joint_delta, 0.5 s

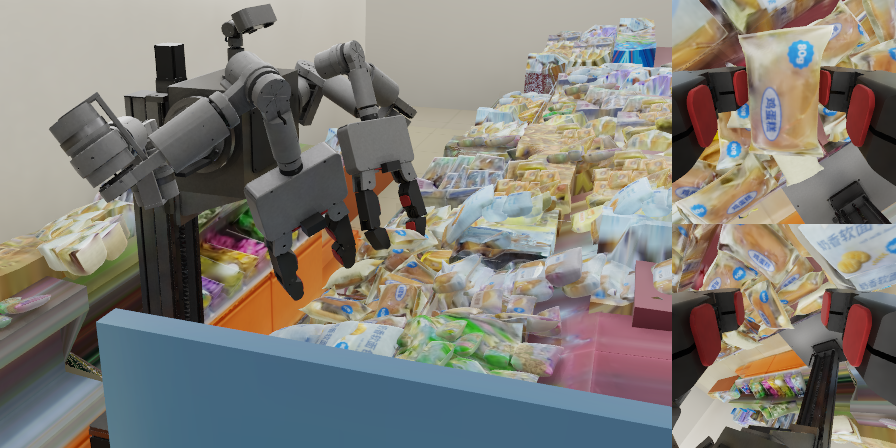R joints 16 24 19 -105 -53 -100 -89, 327 -321 244, -1 46 -89, -63 -69 -36, 106. L joints -157 -109 159 -107 -48 117 -70, 398 15 203, 33 -23 -92, -59 -81 -1, 76. Camera 853 -1681 880, -32 88 -34, 94 34 0

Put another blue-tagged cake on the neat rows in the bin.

R500500500500500500500499 L563489489594579270895499
